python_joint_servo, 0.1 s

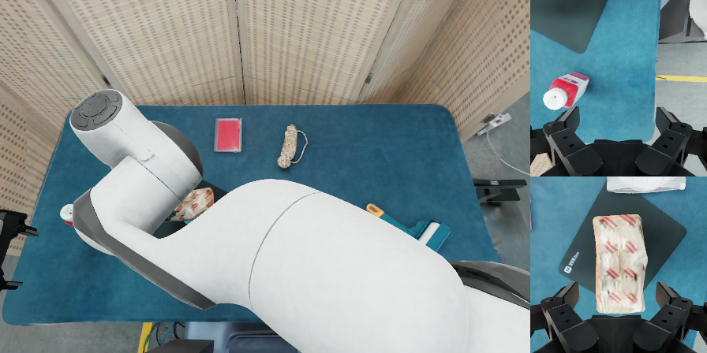R joints 29 20 21 -103 -9 122 92, 427 224 233, 1 0 -100, -99 -11 -1, 85. L joints 18 -40 19 -154 13 115 71, 269 460 298, 0 0 -100, -100 -1 0, 85. Camera 209 5 860, 40 1 -92, 3 -100 0
right.servo_j([0.508, 0.342, 0.371, -1.805, -0.149, 2.129, 1.605])
right.gripper.move(0.085)
left.servo_j([0.306, -0.693, 0.327, -2.679, 0.231, 2.002, 1.234])
left.gripper.move(0.085)

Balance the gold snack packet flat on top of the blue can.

right.servo_j([0.478, 0.196, 0.388, -1.881, -0.091, 2.075, 1.555])
